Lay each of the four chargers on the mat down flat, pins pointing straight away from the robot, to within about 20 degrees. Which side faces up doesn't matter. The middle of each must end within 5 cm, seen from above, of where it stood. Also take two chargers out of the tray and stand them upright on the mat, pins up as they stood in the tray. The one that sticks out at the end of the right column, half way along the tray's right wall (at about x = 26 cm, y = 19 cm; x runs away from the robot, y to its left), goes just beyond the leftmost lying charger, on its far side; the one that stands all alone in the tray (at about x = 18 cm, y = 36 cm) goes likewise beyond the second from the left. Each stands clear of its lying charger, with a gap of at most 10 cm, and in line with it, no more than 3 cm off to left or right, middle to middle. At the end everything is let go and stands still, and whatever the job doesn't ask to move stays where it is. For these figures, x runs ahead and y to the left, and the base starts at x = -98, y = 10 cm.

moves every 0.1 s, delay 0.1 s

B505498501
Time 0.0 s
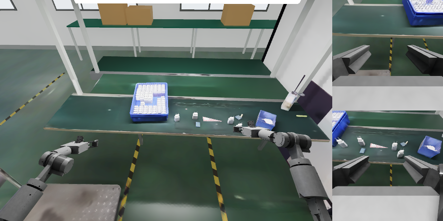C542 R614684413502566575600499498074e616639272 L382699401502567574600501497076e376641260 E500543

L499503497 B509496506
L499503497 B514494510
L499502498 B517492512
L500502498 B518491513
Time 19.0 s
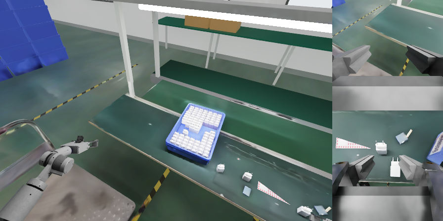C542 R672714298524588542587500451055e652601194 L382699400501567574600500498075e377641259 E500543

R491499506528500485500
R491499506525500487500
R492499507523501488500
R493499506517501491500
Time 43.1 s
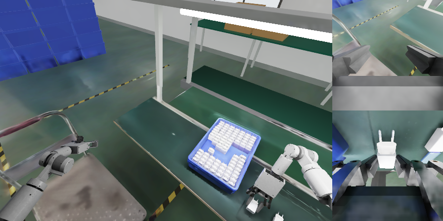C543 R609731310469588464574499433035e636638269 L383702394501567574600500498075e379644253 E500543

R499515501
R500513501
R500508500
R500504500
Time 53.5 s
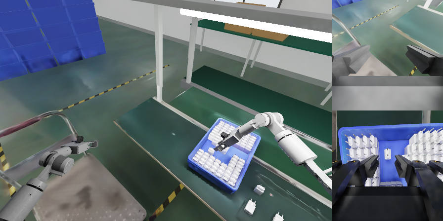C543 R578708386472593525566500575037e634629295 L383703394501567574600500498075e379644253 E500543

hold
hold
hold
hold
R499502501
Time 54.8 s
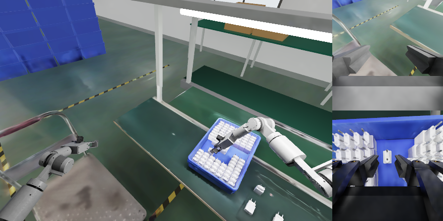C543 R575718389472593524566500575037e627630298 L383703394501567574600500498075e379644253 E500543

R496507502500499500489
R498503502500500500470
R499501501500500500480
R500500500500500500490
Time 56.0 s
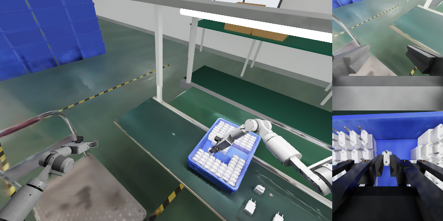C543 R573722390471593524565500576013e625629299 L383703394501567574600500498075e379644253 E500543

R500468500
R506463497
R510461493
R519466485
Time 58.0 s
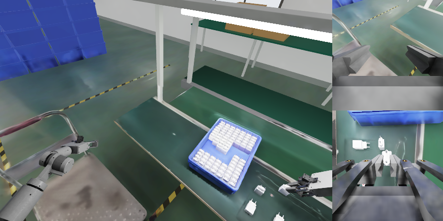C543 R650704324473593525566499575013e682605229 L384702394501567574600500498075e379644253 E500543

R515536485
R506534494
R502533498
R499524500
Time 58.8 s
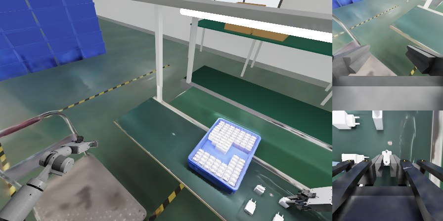C543 R658727316473593525567500574013e675613226 L384702394501567574600500498075e379644253 E500543

hold
hold
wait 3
R500499501500500500524
R499499500500500500524
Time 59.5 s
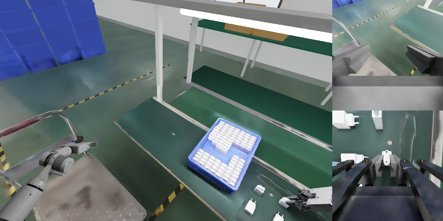C543 R658727316473593525567500574013e674614226 L384702394501567574600500498075e379644253 E500543

R500491500500501500521
R500483500500501500506
R503473499
R505466499
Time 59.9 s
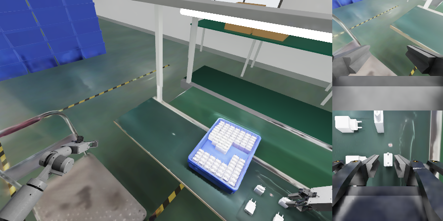C543 R657724316472593525568500573034e675612225 L384702394501567574600500498075e379644253 E500543

R514463497500499500522
R521463495500499500522
R524466494500500499516
R523469495500500499505
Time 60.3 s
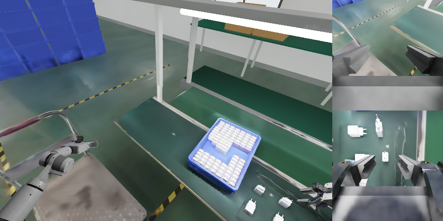C543 R663708315472593525568500574053e683601222 L384702394501567574600500498075e379644253 E500543

R517481496
R511491497
R505496499
hold
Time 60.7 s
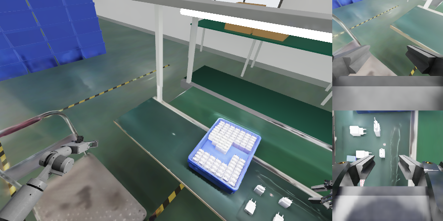C543 R669700314473593526567499574054e686595221 L384702394501567574600500498075e379644253 E500543

hold
hold
hold
hold
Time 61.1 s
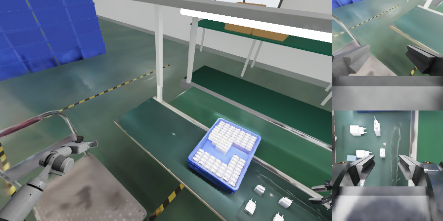C543 R669700314473593525567499574054e686595221 L384702394501567574600500498075e379644253 E500543

hold
hold
hold
hold
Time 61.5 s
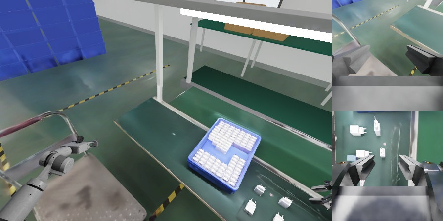C543 R669700314473593525567499574054e686595221 L384702394501567574600500498075e379644253 E500543

hold
hold
hold
hold
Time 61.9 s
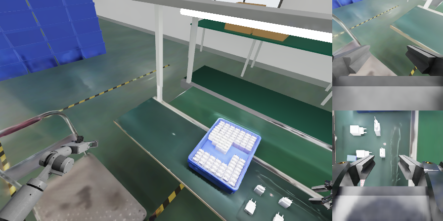C543 R669700314473593525567499574054e686595221 L384702394501567574600500498075e379644253 E500543

done
